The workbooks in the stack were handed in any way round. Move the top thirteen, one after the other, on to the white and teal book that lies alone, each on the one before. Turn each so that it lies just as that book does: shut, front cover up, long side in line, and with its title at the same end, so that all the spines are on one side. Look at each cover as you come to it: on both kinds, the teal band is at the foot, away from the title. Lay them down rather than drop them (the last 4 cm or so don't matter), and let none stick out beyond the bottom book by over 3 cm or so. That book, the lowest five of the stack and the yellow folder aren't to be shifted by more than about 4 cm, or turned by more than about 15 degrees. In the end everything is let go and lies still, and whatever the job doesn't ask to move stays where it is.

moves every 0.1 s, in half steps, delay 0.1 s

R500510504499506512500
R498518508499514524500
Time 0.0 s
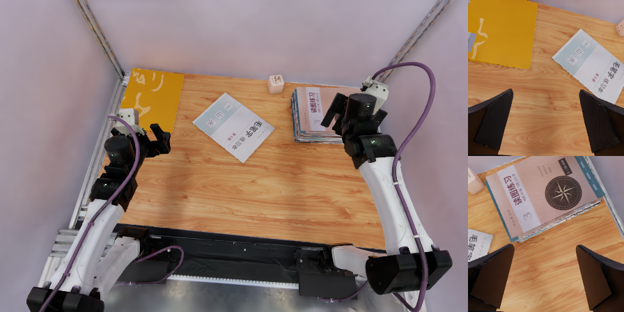C566 R588662354534554577591503458085 L439673346509533594597477499085

R505532516498520536500
R515538521498528544500
R523536527500532546500
R521532529502534548500
R518528533504534548500
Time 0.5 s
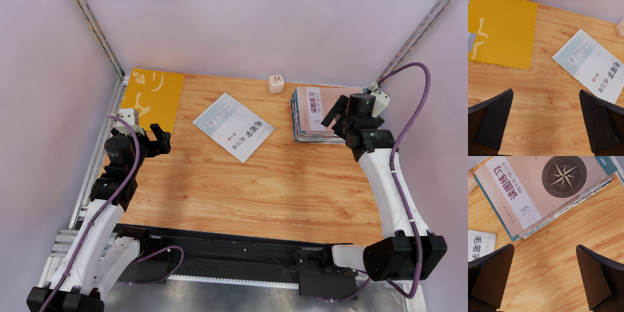C566 R590673356532566568582517445085 L439673346509533594597477499085

R518526535504534550500
R520528535504534550500
R520528537504534548500
R520528535502532548500
R518528537502532548500
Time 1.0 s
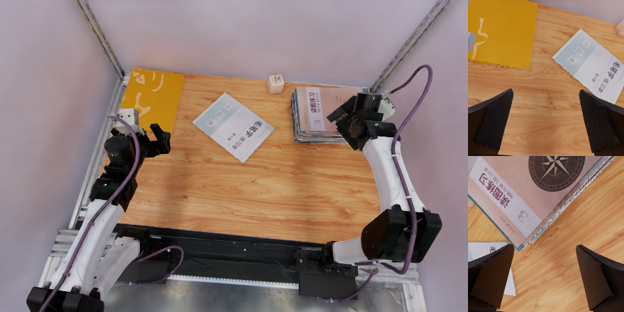C566 R594683360527575560564533431085 L439673346509533594597477499085

R520528537502534548500
R520528537502534548500
R520530535502534548500
R520526533502532544500
R513512527504526534500
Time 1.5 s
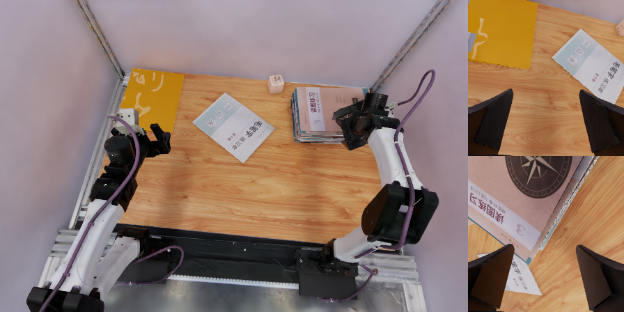C566 R598695364516584552536544418085 L439673346509533594597477499085

R511504528503524532500
R509498528505522530500
R513498527503524530500
R513498519503518522500
R511496518503518522500
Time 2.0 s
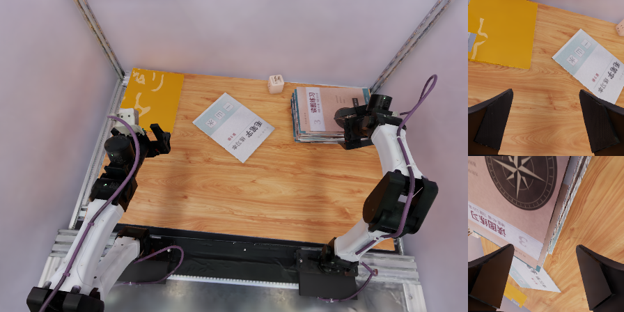C566 R600700367509587549519547413085 L439673346509533594597477499085

R509494516503516520500
R513494517501518522500
R515496515501516520500
R515496515501516518500
R513496511501516518500
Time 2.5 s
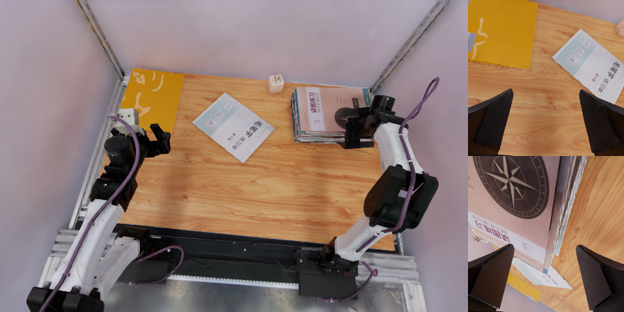C566 R601702368503588547507547412085 L439673346509533594597477499085

R511490512501512514500
R509488512502510510500
R508484510502506506500
R506484510502506504500
R506484510502504504500
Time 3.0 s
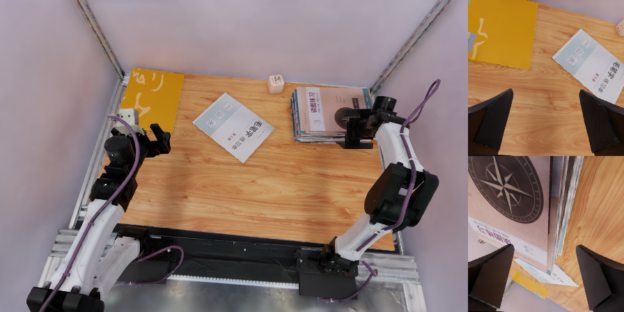C566 R602703368501589546502546411085 L439673346509533594597477499085

R508484510502504504500
R506488508
R504494502
hold
hold
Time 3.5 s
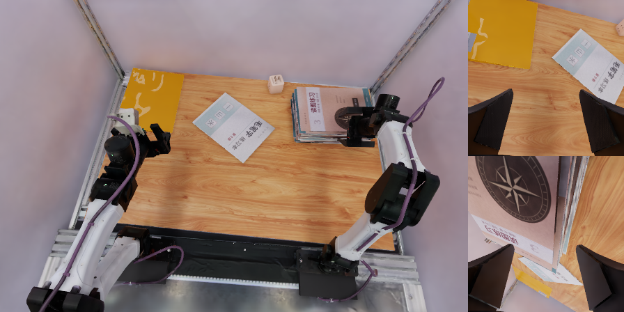C566 R602701370501588547500547412085 L439673346509533594597477499085

hold
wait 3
R500524504
R502542508
R502550510
R500560504
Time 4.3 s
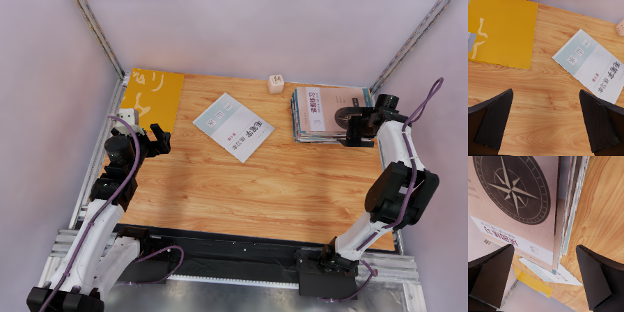C566 R603702370500588547499547412085 L439673346509533594597477499085

R498556500
R498548498
R498536500
R498532500
R498532500
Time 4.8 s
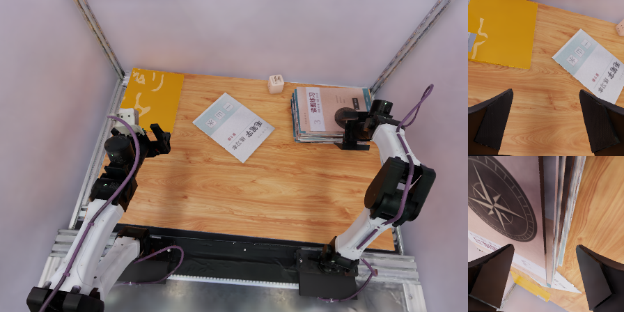C566 R603710371500588547499547412085 L439673346509533594597477499085

R498534498
R498536496
R496536494
R496532494
R496526492
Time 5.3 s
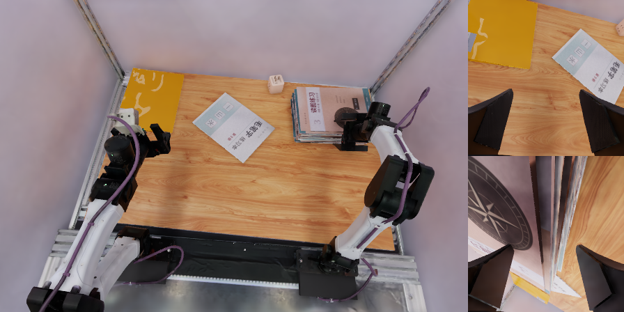C566 R603712372500588548500548412085 L439673346509533594597477499085

R496526490
R495526488
R495526488
R497526488
R495524486
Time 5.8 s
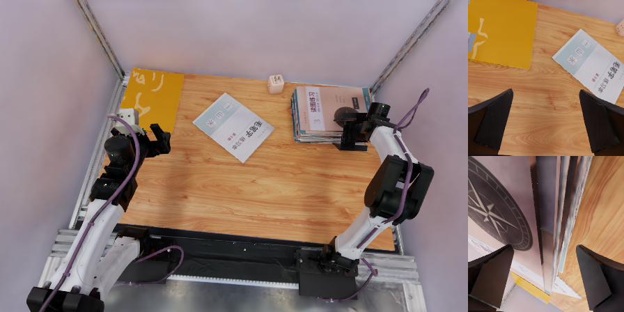C566 R603713372500587550500550413085 L439673346509533594597477499085

R495522484494500500500
R495522482492500500500
R497530474492500498500 L510494504502504490500
R496538464490500498500 L520490507501510482500
R495558444490500498500 L529486515503512474500
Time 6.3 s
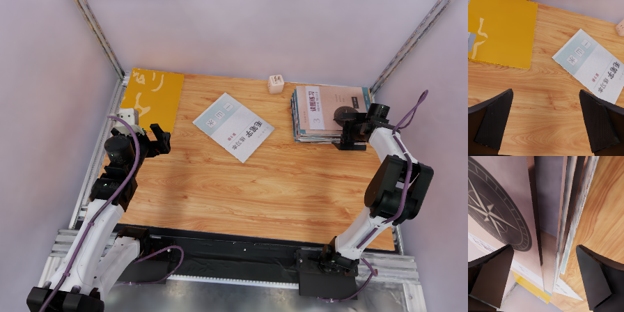C566 R603713373500585553500553415085 L439673346509533594597476499085

R497576424486500501500 L533480523503514468500
R496572400482500501500 L539468532504514464500
R494568374474500501500 L544456538506516462500
R494566356466500502500 L554442546508516462500
R493566348464498502500 L558426551512516461500
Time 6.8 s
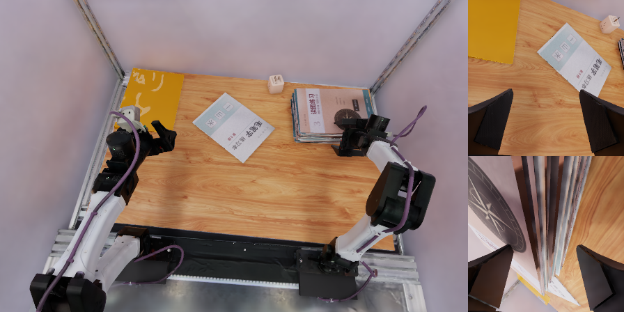C566 R603714367501578562499562422086 L445676349522537590591459495085

R493560348464498502500 L567420555512518461500
R493554348464498502500 L573422555510518462500
R490526374464496502500 L568428547510518465500
R490500402464496502500 L562434537511516469500
R489474428466496502500 L549440530511514473500
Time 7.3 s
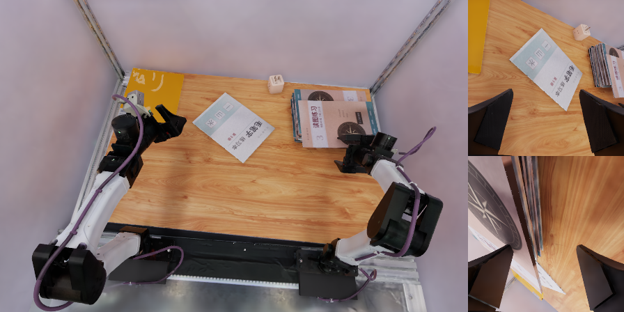C566 R603714351501581559498559419086 L454671358533533588581443491085

R492450446472496501500 L547440528511514475500
R497436480498496498493 L556438536509516474500
R503428514524498495493 L566436541507518470500
R506444540544498494489 L572436545505520468500
R507460560556498493494 L572440543504522466500
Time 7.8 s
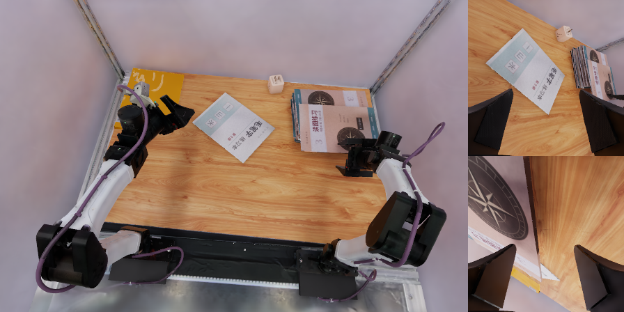C566 R601709347500584554498554416077 L462668364543530585572432487085

R507470578564498495490 L570442539502522464500
R508462594570500495494 L570442537502522464500
R511454608576500495490 L570444535500524464500
R509452612576498495494 L570444533500524464500
R506446588576498495460 L565448529500524466500
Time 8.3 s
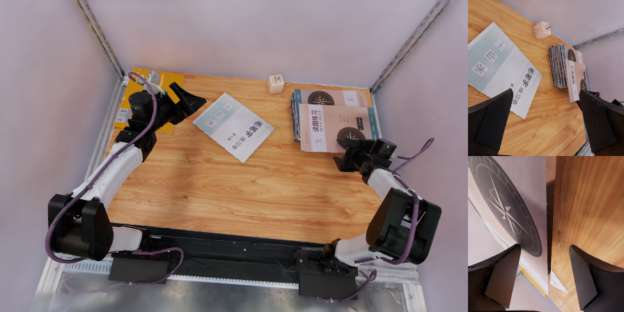C566 R602713357501566575497575434063 L473666371555526579558419486085

R505438562576498493460 L563454527500526466500
R501438532564498493460 L561456523498526466500
R498458510546498496468 L559458523498526466500
R498460506530498497474 L557462519497526468500
R498476498514498497481 L557464515497528468500
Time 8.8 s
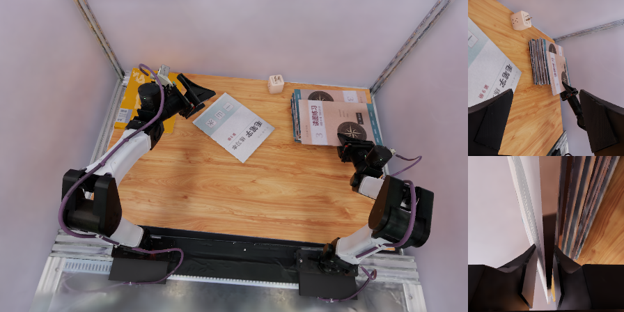C566 R603704365502535594499594465016 L480666376566522572543411488085

R496490492496498500489 L553468514497528470500
R493496486486498501494 L551472512495528470500
R494476492484498501494 L546476510495528472500
R496458500486498501494 L544478506495528472500
R470450499488486505494 L542484504493530472500
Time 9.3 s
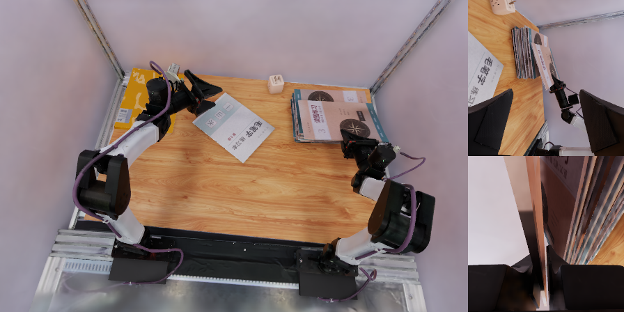C566 R603698365502530595499595470006 L487668380577517562527404493085

R444446493492472508495 L538486500493530474500
R442450491498472508495 L532480499497524480500
R421448486502464510495 L528480495497522482495
R403444484505458512495 L524480495499522482495
R395442485507454512495 L524480497499522482500
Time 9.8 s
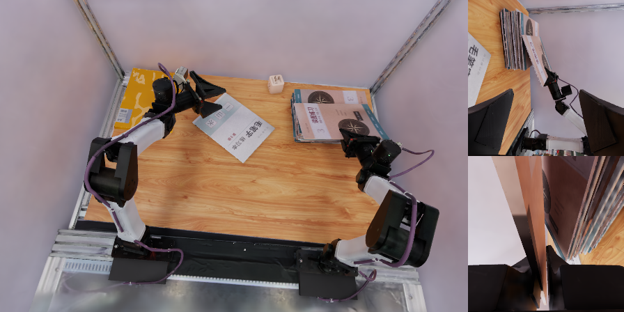C566 R598694363493535593499593464006 L492672381585513551515401500080

R385436483507450514495 L522490499495524484500
R387432481509450514495 L520494497493524484500
R397430483511454514495 L518490495495522486500
R393424481513452515495 L514490493495522486500
R393418481515452515495 L512492493493522486500
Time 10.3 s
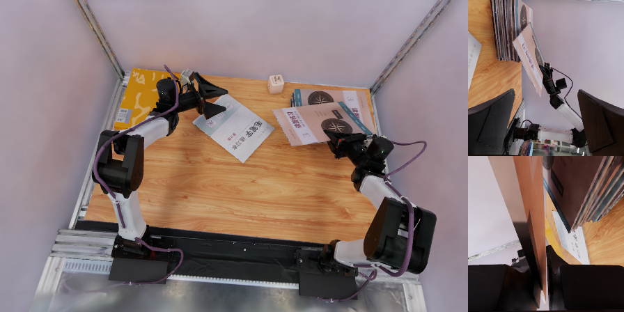C566 R582691360472536589501593463006 L494676381590510543508401507080

R399416485515456513495 L510490496495522486500
R397412483517454513495 L510494496493522486500
R397406481519454513495 L508494496491524486500
R405406482521456513495 L508492496491522488500
R405402482523454513495 L506490496491522488500
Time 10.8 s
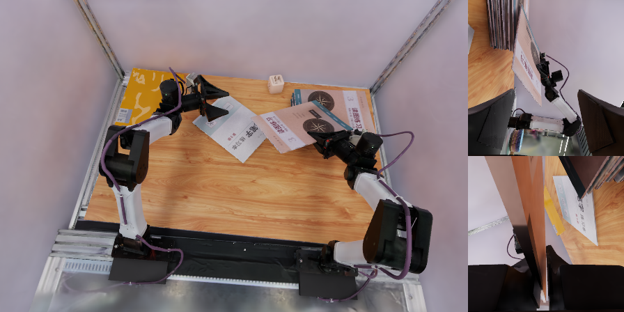C566 R564688356448534579501592461006 L497679381595507532502401516080

R411400482525456511495 L504490494492520490500
R417398486527460511495 L502488496494520490500
R429406489526464509495 L500490496496518492500
R440414491526466509495 L500490498496516494500
R450420494524468509495 L498490500496514494500
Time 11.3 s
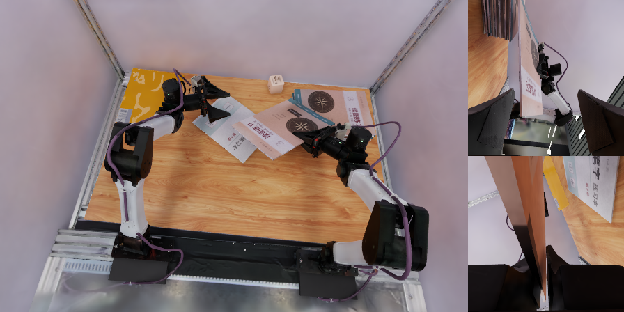C566 R551682353433529568502593463006 L498680380597505523499403523080

R456424496524470509495 L498488502498514494500
R460428498524472507495 L496490502498512496500
R462430498524474507495 L496492502498512496500
R468430497524478505495 L494492502500510496500
R468430499524478505495 L494492504498508496500
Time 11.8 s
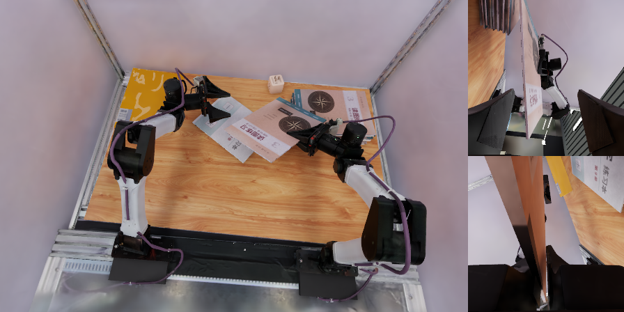C566 R546681352425526561502593463006 L498680380598504518499404527080

R468430499526476507495 L494494504498508496500
R468432501524476507495 L494494506498508498500
R472436501524480505495 L494490506502508498500
R478436499524484505495 L494490506502506498500
R482434501526486503495 L492492504
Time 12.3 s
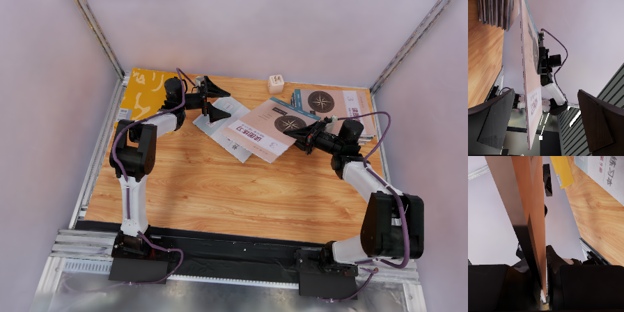C566 R543680352421525557502593463006 L498680380599503515498404529080

R484434501526486503495 L492494504
R486434501526488503495 L494494504
R486436501526488503495 L496496502
R488444501524490503495
R490458498518492501495
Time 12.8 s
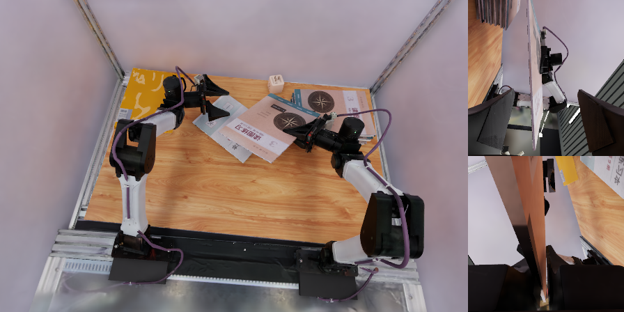C566 R542675353419520555503595469006 L497679380599502514498404529080

R496474496510496502495
R500486498
R502492498
R502496500
hold
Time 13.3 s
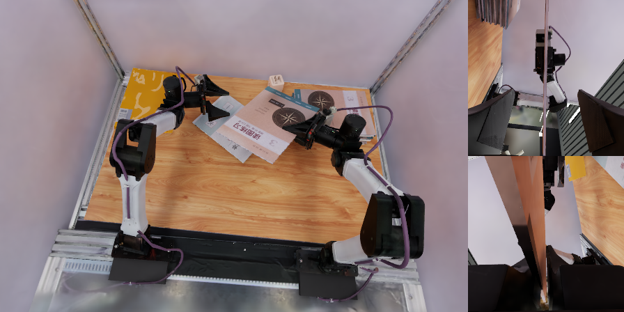C566 R541672353417517553503596473006 L497680380599502513498404529080

hold
R502504502
R502506502
R502504502
R502504502
R502506502
R502504502
R502504502
R502504502
R502504502
R502504500
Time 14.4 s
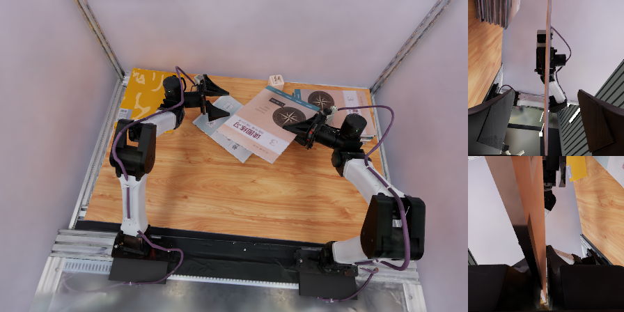C566 R541671353418517554503597474006 L497680380599502513498404529080

hold
R500504500
L525494483500502498500
L549488466502506496500
L556488461502508496500
L572488447500508498500
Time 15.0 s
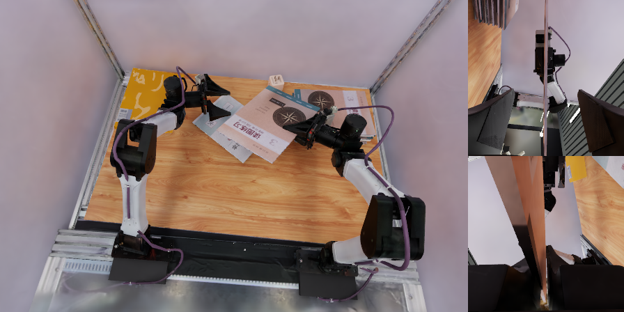C566 R541671353418517554503596474006 L501679379599501512497404527080

L573486441
L556486451
L542472460500496498485
L529458471506496498485
L515456479508494498460
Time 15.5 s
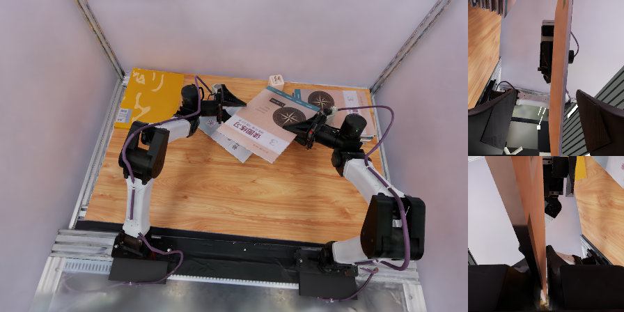C566 R541671353418517554503596473006 L513681371600502508499405531066

L507462484508496498460
L501468486506498498460
L499474486504498498465
L499474486504500498475
L499480486502500500490
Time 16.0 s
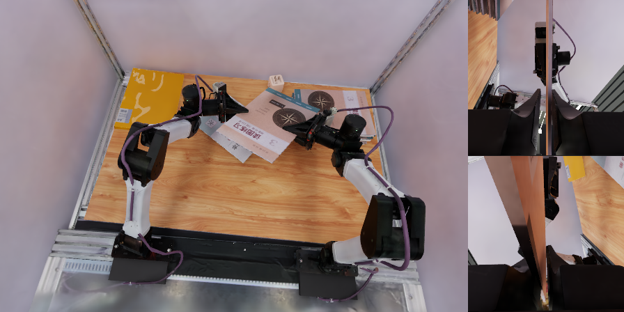C566 R541672352418518554503596471006 L514678371599501511497404529005

R500494502 L501484486502502500495
R500494502 L501484486502502500495
R500496504 L501486488502502500495
R504498502504502498520 L504490490
R508498498502502498520 L504492492
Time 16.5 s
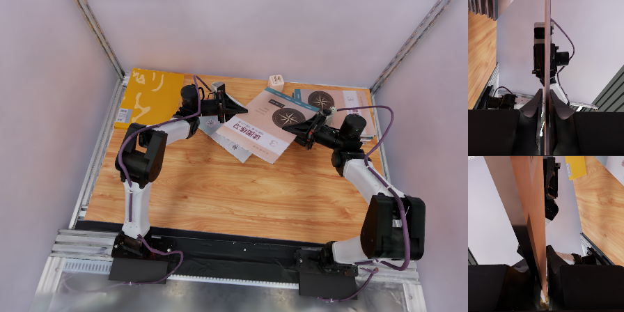C566 R541671352417517553503596474007 L513677370599501513497404528005

R531496479500502498538 L504496492
R552496460496500500522 L500496498
R554502454494498500515 L496494502
R559512441488496501516 L493500514504484504495
R555520435484492501515 L489506523508470508495
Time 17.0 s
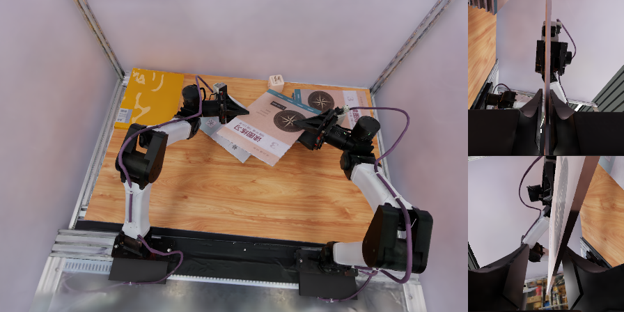C566 R549665349420513558502598481049 L514677368599501510498404529005

R541524442482492501511 L489510525508468508495
R533538473474502499500 L485514529510458510495
R520554501464512498500 L481520529511450512495
R527566533456522494506 L475532527509444516495
R543570558456532490506 L473530527511440518495
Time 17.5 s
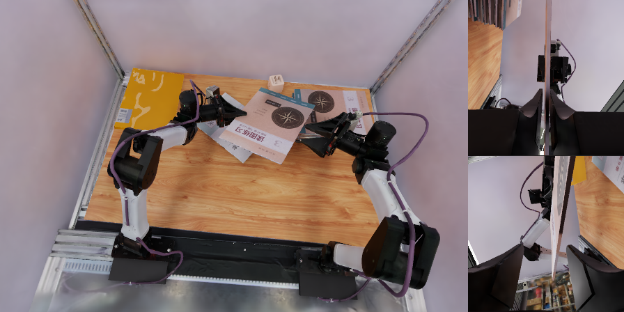C566 R556666346422518560503597475061 L511680368595508530499404528005

R538558552464526492500 L479516531513454513495
R546568552463528490500 L477516531515452511495
R550574552460528490500 L473518533515452513495
R546564546465524490500 L475518527513458511495
R552570548463526488507 L475510527517456511495
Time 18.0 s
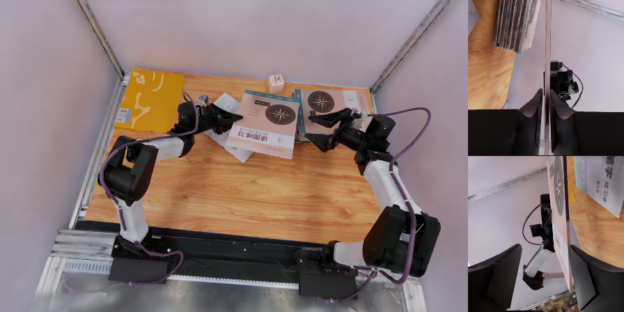C566 R562671356433530568504593463065 L508686369585516551502404528005

R558578543461528486507 L471504529519452511495
R550570534463524490505 L473502525518458509495
R558578533461526488500 L471500527520454509495
R561584529459526486500 L467496531522450509495
R553572520463520488500 L471488529522458507495
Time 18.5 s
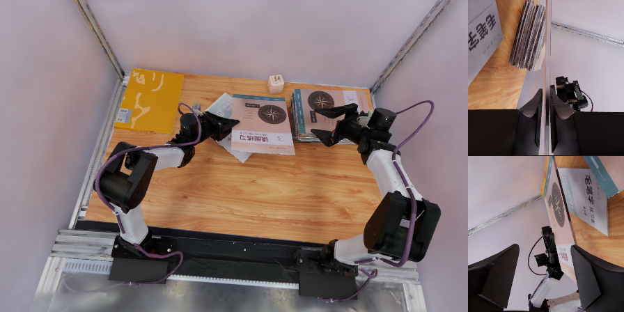C566 R571679366448544573504587450071 L504693369568525569506404528005

R561580517461522486506 L469486527524454509495
R565586513457524484506 L465484532526450509495
R552576508463520488505 L469478527524458505495
R560582503459522484500 L465482528524454507495
R566588495457524484500 L461482530524448507495
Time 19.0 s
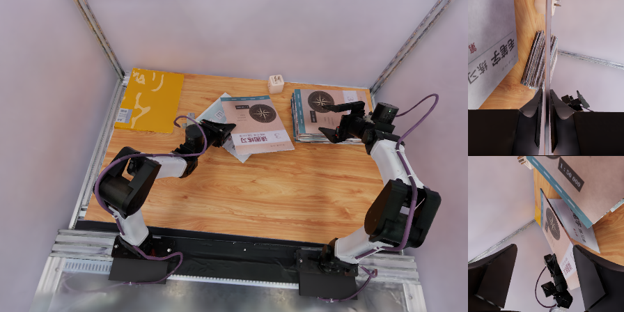C566 R581686371463557573503580440077 L500698369550529581510404527005

R576590495453526480507 L457484528525442511495
R578592491453526480507 L459486526525444511495
R565586481455520484505 L459480526524450507495
R555578474457518486500 L459480528522452507495
R547570470459516486500 L461484526520454505495
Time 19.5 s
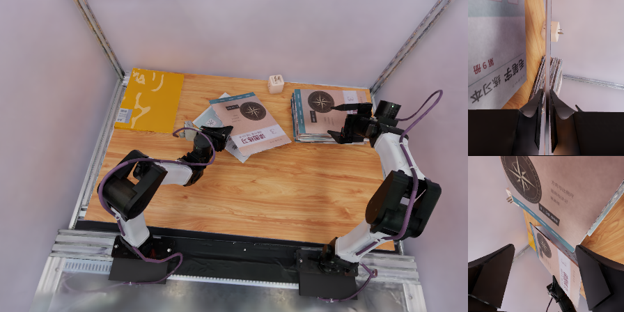C566 R593694374481571568502569428083 L497700369527527592513404525005

R541564468461514488500 L467490522518458505495
R535560468463512490500 L471494519516462505495
R525554469468508493500 L475496521514470503495
R523552469468508493500 L479502519512470503495
R521550471466510492500 L483504519512470505495
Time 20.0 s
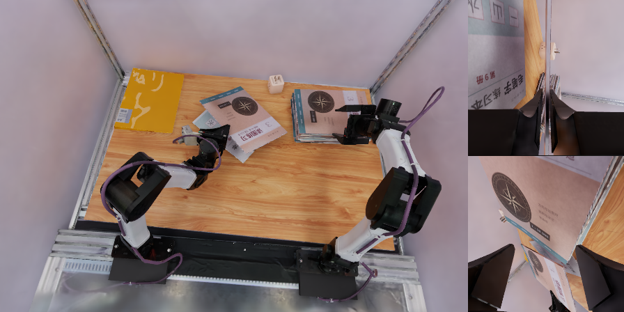C566 R598697374490577563501563423083 L494700369512524596514404522005

R523548473465510490500 L489504517512466505495
R517548471466508492500 L493498518512470503495
R511548471468508493500 L495492522514472501495
R509548472468506495500 L495486524514472501495
R505544472470504497500 L495488524512476499495
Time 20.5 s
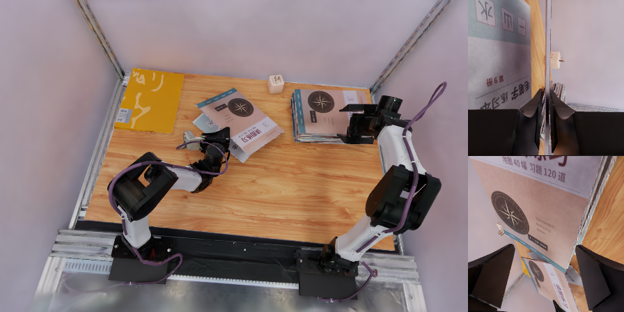C566 R603698374499581558500558419083 L494702368501523597517404523005

R499542472472502499500 L495490522512480499495
R493542470474502501500 L493492520510484498495
R491542470476500503500 L491496520508486498495
R489540472478500503500 L495494520508488498495
R489540472478498505500 L495494520508488498495
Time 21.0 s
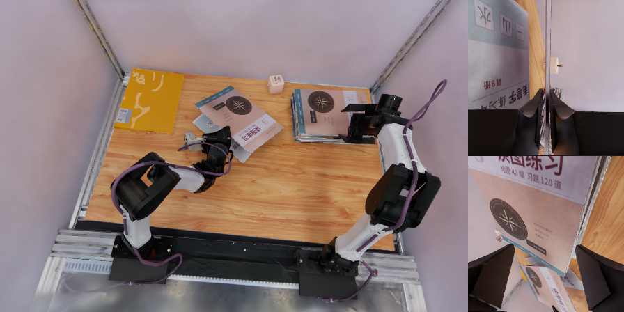C566 R604699374502583555500555417083 L494701369496521598517404522005

R489536474480500505500 L497494518508490498495
R491528476484498503500 L497492512508494498495
R493514482488500503500 L496490506506496498495
R497504488 L498490504
R500500494 L500494502
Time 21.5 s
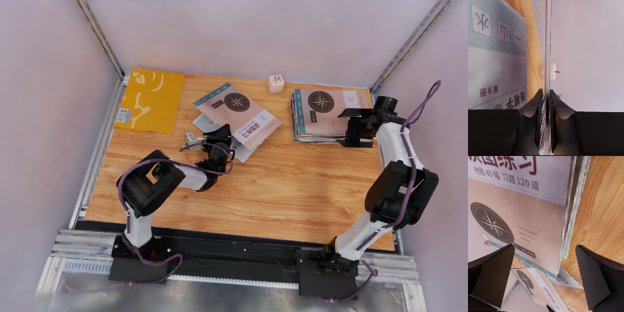C566 R603703370501588548499548412083 L493701371492518598515403519005

hold
hold
hold
hold
hold
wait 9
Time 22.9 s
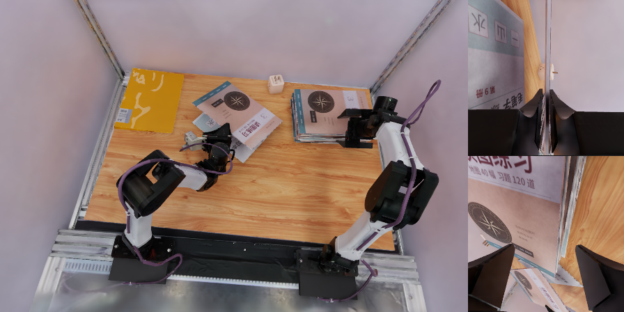C566 R603704370500588547498547412083 L494700371492517598515403518005

hold
hold
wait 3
R494528500502496500500 L486516499496498502495
R490558500500494500500 L472534499490498506495
R490574498500494500500 L474554499488498511495
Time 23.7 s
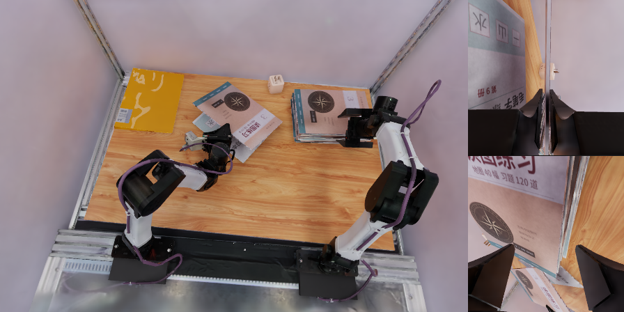C566 R603704371501587549499549413083 L494701371492518598516403519005

R490582492496494500500 L480572499487498513495
R489574486 L480588493485498513495
R491564484 L481596487485500513495
R491564468 L483582487483500515514
R491580442496496500500 L481568489481498517513
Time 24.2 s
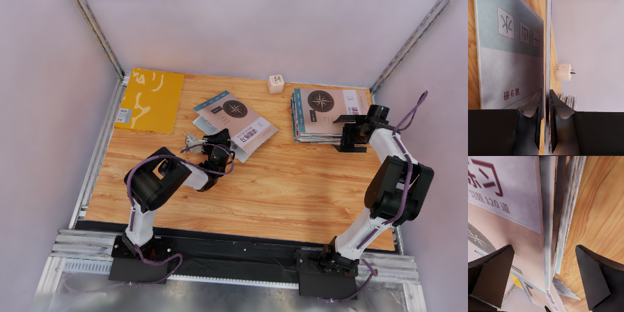C566 R603714371500586551500551414084 L492711371491524597521405525006

R492576412488498503500 L481570489475498523526
R489572390480496503500 L484576491469498527515
R486568366472496505500 L484562491467498529522
R485566353466496506500 L479548487465498530513
R486566370464498506500 L477540483471498525509
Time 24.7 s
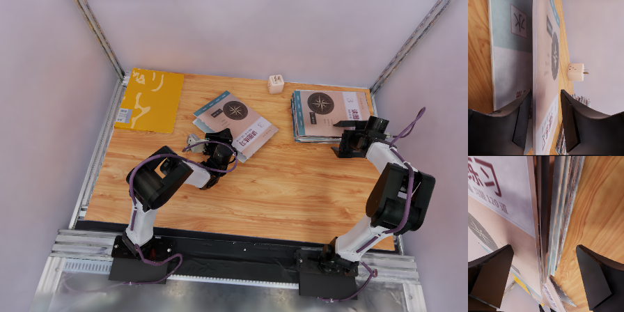C566 R603715366502579561502561421085 L493717371489533594529411534043

R486560374464498506500 L460532466479498519500
R486554372466498506500 L450520452486498511500
R487528380466498506500 L444512446490498508500
R487502394466498508500 L443512444492498506500
R486478421468496507500 L450504452494498506500
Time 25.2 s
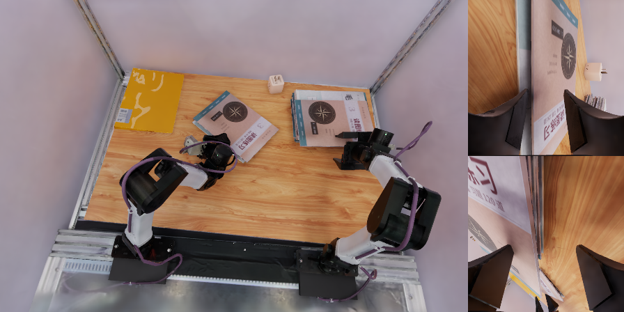C566 R602715354501582557501557418085 L488718365487538591534415540043

R487456441476496505500 L452506452494498504500
R493446470496496504494 L448490446500498500500
R498442496518498501494 L443472442508498494500
R500454506524500501500 L450470448510498492500
R499474522534500502494 L474478463506500492500
